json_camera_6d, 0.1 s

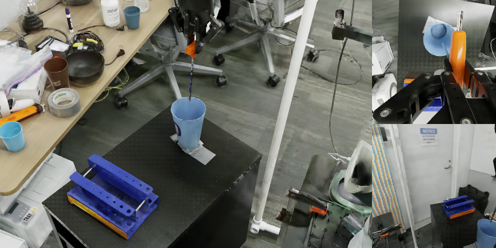R 21 -178 1072, -1 69 72, 83 41 -38, 19. Camera 985, 0 -69 -73
{"arm": {"position": [0.021, -0.178, 1.072], "rotation": [0.565, -0.595, 0.572, 0.825, 0.415, -0.383], "gripper": 0.019}}

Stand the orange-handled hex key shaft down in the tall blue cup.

{"arm": {"position": [0.019, -0.182, 1.074], "rotation": [0.565, -0.601, 0.565, 0.825, 0.411, -0.388], "gripper": 0.000}}
